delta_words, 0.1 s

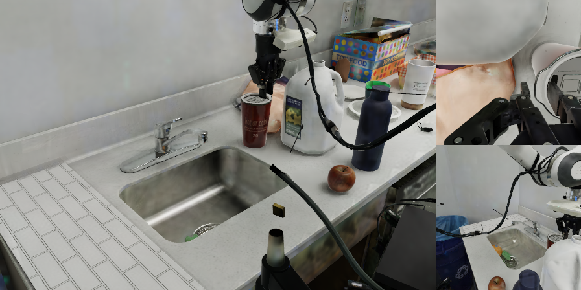R 139 400 1073, 1 100 -1, -73 0 -69, 27. Camera 550, 0 47 88, 100 0 0

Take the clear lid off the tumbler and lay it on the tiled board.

R right 1 down 1 near 4 tipaway 1 cw 1 open 1
